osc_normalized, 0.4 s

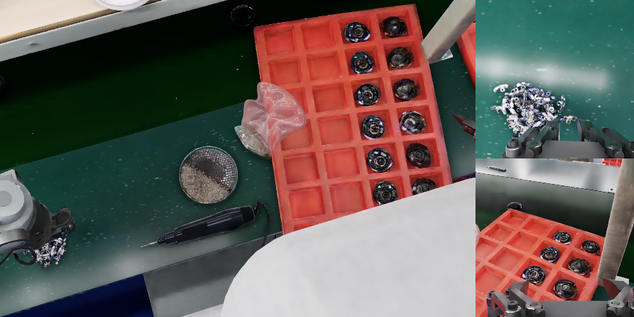R 287 -465 194, 74 28 -61, 35 -94 0, 89. L 298 315 48, 1 0 -100, 11 -99 0, 23. Camera 104 25 1084, 22 -7 -97, -29 -96 0

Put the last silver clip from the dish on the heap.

[0.000, 0.000, 0.000, 0.000, 0.000, 0.000, -1.00, -0.052, 0.192, -0.045, 0.000, 0.000, 0.001, 1.00]
